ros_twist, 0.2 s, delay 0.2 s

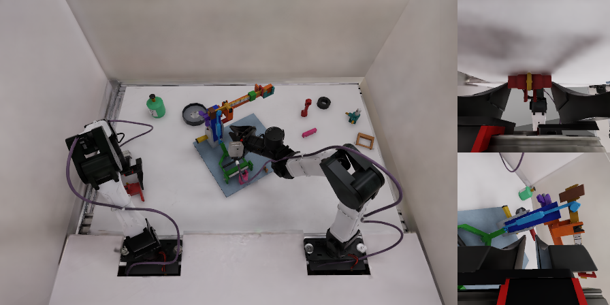R 379 35 154, 46 88 -11, 48 -14 87, 20. L 214 417 22, -43 -17 -88, 35 -94 0, 93. Camera -169 41 950, 50 1 -87, -1 -100 -1

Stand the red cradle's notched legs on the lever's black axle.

right_twist: {linear: {x: 0.000, y: 0.000, z: 0.000}, angular: {x: 0.00, y: 0.00, z: 0.00}}
right_gripper: {position: 0.020}
left_twist: {linear: {x: 0.000, y: 0.000, z: -0.002}, angular: {x: 0.00, y: 0.00, z: 0.00}}
left_gripper: {position: 0.094}
